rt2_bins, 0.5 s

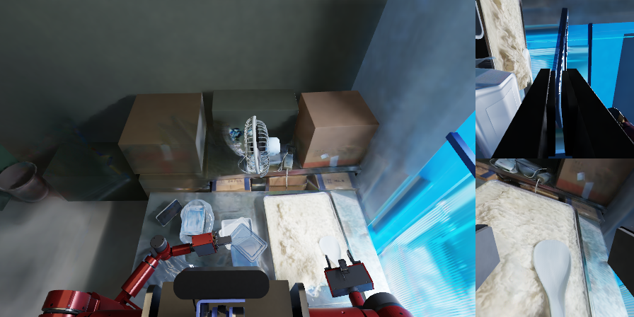R 283 -436 217, 92 -1 -39, 12 -95 30, 78. L 367 12 199, 18 -98 5, -6 4 100, 4. Camera -58 -27 1274, 63 0 -77, -1 -100 0

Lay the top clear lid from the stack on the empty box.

0 128 128 128 128 128 128 1 179 131 161 103 132 212 253
